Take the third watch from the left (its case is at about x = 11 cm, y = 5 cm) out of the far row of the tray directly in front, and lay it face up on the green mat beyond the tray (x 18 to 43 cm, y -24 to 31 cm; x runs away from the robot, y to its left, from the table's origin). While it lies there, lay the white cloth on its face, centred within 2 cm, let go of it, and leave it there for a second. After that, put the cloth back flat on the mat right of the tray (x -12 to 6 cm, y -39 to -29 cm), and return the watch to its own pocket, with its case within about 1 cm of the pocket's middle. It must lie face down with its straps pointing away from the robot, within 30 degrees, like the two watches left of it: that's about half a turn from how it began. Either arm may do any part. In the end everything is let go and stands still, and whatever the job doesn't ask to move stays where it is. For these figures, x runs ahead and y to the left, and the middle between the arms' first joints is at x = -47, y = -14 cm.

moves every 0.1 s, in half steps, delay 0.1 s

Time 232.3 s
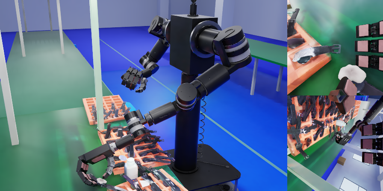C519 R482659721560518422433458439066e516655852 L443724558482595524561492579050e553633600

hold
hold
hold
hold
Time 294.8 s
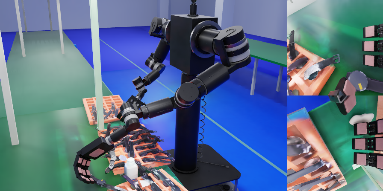C519 R470728739527576441410498457045e530657856 L444716558508598520575481563070e549629597

R495500505
R496500503
R496500503
R497500505
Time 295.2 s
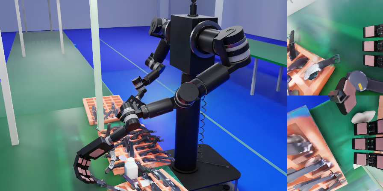C519 R469728740527576441410498457045e530656856 L444716558508598520575481563070e549629597

R497498505
R496498503
R496500503
R497500505
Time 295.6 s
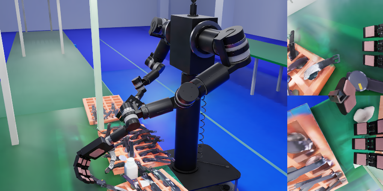C519 R469728740527576441410498457045e529656856 L444716558508598520575481563070e549629597

R495500505
R494500503
hold
hold
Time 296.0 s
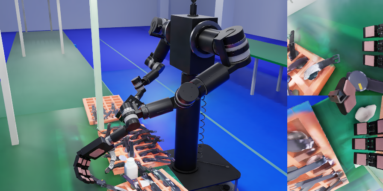C519 R468728741527576441410498457045e529656857 L444716558508598520575481563070e549629597

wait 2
R500498500
R500496498
R500496498
R500496498
R500496498
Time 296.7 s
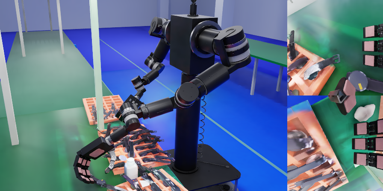C519 R468727741527576441410498457045e529656857 L444716558508598520575481563070e549629597

R499496496
R499496496
R500496498
R500496498
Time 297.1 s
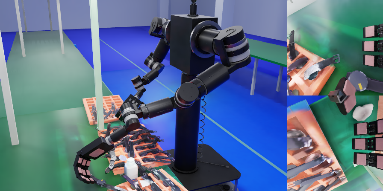C519 R468726740527576441410498457045e528656857 L444716558508598520575481563070e549629597

R500496498
R500498498498502500500
R499500496
R501500494496504501500
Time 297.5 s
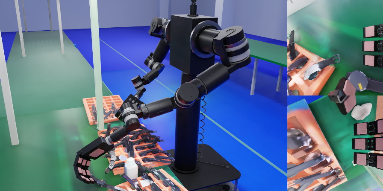C519 R468726739526576440409498458045e529656856 L444716558508598520575481563070e549629597

R501500494
R503502495496504499500
R499500496
R501500496496504501500
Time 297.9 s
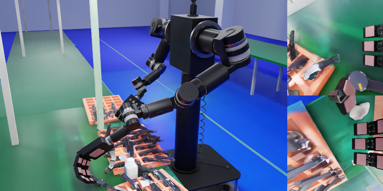C519 R467726738524574438408496460045e532657854 L444716558508598520575481563070e549629597

R501500496
R501502496496502499500
R499500496
R501500496498504500500
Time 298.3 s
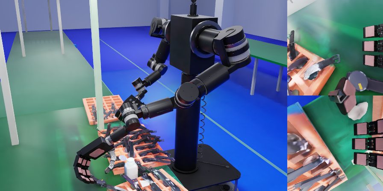C519 R467726737522573435408494462045e535658852 L444716558508598520575481563070e549629597

R501500494496504501500
R501500494
R499500496496504501500
R499500496
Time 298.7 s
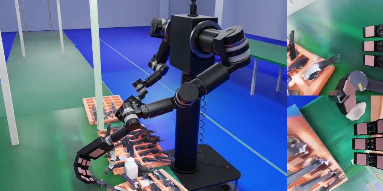C519 R467726736520571433407492464045e537658849 L444716558508598520575481563070e549629597

R503502495498502498500
R501500496496502501500
R499502494496504501500
R501502494
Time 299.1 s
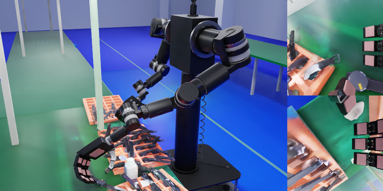C519 R467726735518570431406491467045e539658847 L444716558508598520575481563070e549629597

R501500496496502501500
R500500498
R501502496498502498507
R501500494496504501507
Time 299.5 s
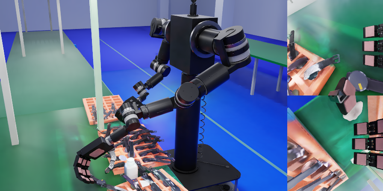C519 R467726735517568429406491468050e540659845 L444716558508598520575481563070e549629597

R499500496
R501502496496502499500
R501500496
R499500496498504500500
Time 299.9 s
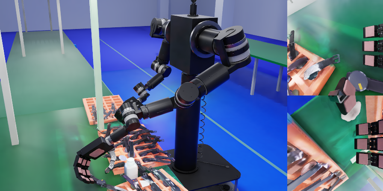C519 R467726734516566427405490470051e542659842 L444716558508598520575481563070e549629597

R499500494496504501500
R501502494
R501502496496502501500
R499500496496504501500
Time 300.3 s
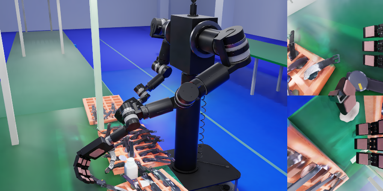C519 R467726733514565425405488472051e543659840 L444716558508598520575481563070e549629597

R501500496
hold
hold
hold
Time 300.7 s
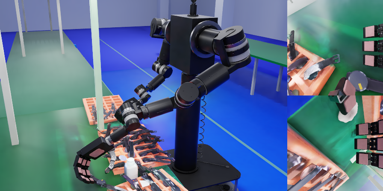C519 R467726732513564424404488474051e543659839 L444716558508598520575481563070e549629597

hold
R500502500
R502504502
R502504502
R502504502
R502504502
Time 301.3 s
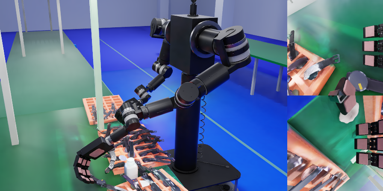C519 R468727732513564424404488474051e543659839 L444716558508598520575481563070e549629597

R502504502
R502504500
R502506500
R500504500
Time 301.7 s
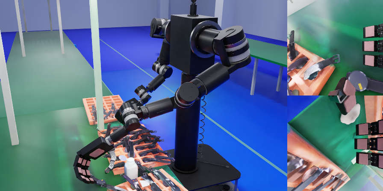C519 R468728733513564424404488474051e543659838 L444716558508598520575481563070e549629597

R500504500
R500504500
R500506500
hold
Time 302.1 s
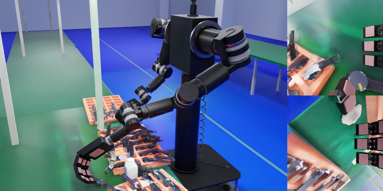C519 R468729733513564424404488474051e543659838 L444716558508598520575481563070e549629597

R500502500
R500504500
R498506500
hold
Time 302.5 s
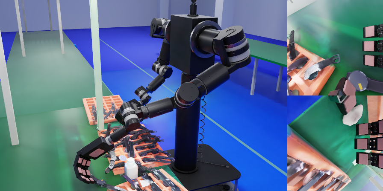C519 R468730733513564424404488474051e543659837 L444716558508598520575481563070e549629597

hold
hold
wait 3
R500500500500500500492
R500500500500500500492
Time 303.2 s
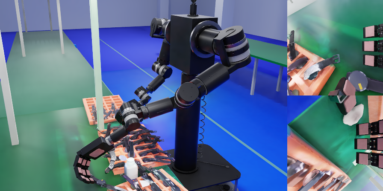C519 R468730733513564424404488474043e543659837 L444716558508598520575481563070e549629597

R500500500500500500493
R498498500500500500491
R498498500
hold
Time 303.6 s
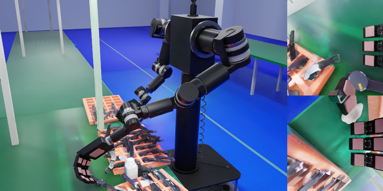C519 R468730733513564424404488474035e543659837 L444716558508598520575481563070e549629597

hold
R498500502
R497500505
R497500505
R497500505
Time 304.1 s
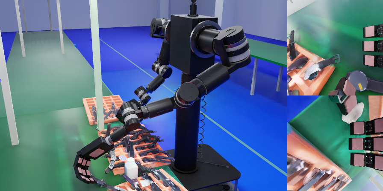C519 R467730733513564424404488474035e542659838 L444716558508598520575481563070e549629597

R497500505
hold
R498500502
R496500503
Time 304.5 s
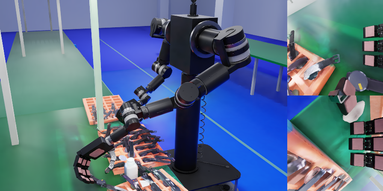C519 R467730734513564424404488474035e542659838 L444716558508598520575481563070e549629597

R497500505
R497500505
R497498505
R497498505
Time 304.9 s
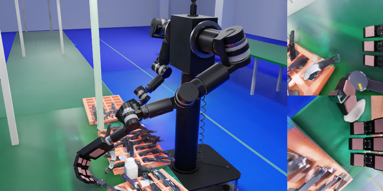C519 R466730735513564424404488474035e542659838 L444716558508598520575481563070e549629597

hold
R498500502
R498500502
R499500504
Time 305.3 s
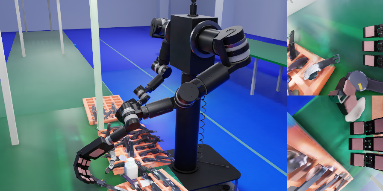C519 R466730735513564424404488474035e541659839 L444716558508598520575481563070e549629597

R497500505
R497500505
R497500505
hold
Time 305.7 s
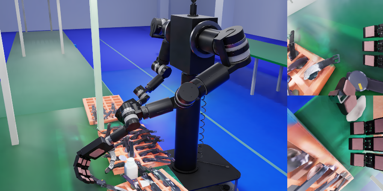C519 R465730736513564424404488474035e541659840 L444716558508598520575481563070e549629597

hold
R498500502
R497500505
R497500505
R497500505
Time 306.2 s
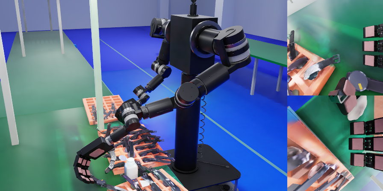C519 R465730737513564424404488474035e541659840 L444716558508598520575481563070e549629597

R497500505
R496500503
hold
hold
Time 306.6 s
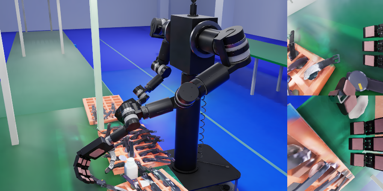C519 R464730738513564424404488474035e541659841 L444716558508598520575481563070e549629597

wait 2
R501488504
R501476504
R505468505
R505464507
R510450513500500500519
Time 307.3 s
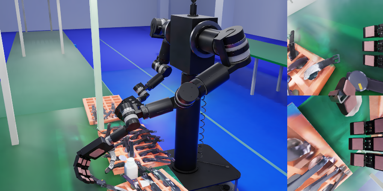C519 R465723739513564424404488474035e543658846 L444716558508598520575481563070e549629597

R512438514500500500519
R522434523500500502517
R529432532500500502511
R536432539500498500511
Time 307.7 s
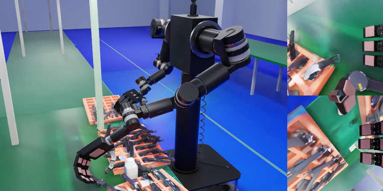C519 R469709743512564424404488474066e548654858 L444716558508598520575481563070e549629597

R541434544500498500507
R544434548502500500510
R542434548502500500507
R524462527
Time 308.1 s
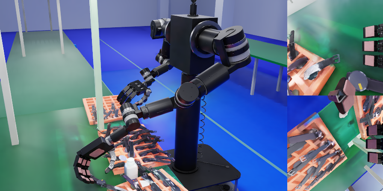C519 R477694753513564424404488474081e552649871 L444716558508598520575481563070e549629597

R507492507e513494504
Re509500495
hold
hold
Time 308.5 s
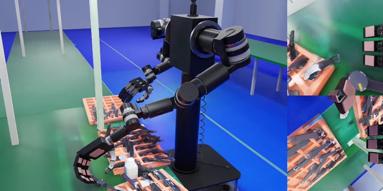C519 R478693754513564425404488473080e554647874 L444716558508598520575481563070e550629597

hold
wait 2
L502502500
L502504498
L502504498
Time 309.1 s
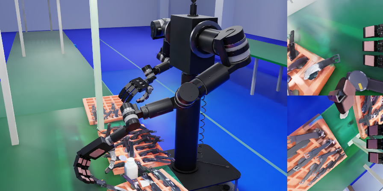C519 R478693754513564424404488473080e554647874 L445717558508598520575481563070e550629597

L502502500
L502504500
L504506499
L502504500
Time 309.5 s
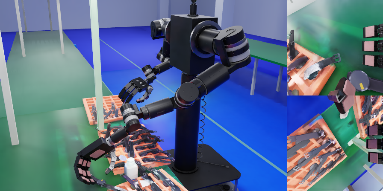C519 R478693754513564424404488473080e554647874 L445717558508598520575481563070e550629597

L502504500
L502504500
hold
L502502500
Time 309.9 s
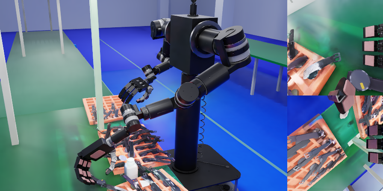C519 R478693754513564424404488473080e554647874 L445718558508598520575481563070e550629597

L502504500
L504506499
L502504500
L502504498
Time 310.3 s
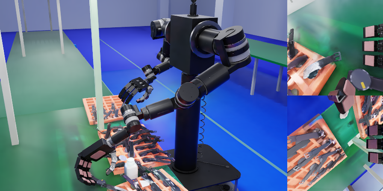C519 R478693754513564424404488473080e554647874 L446719558508598520575481563070e550629597

L502504500
L502504500
L504504499
L502504500
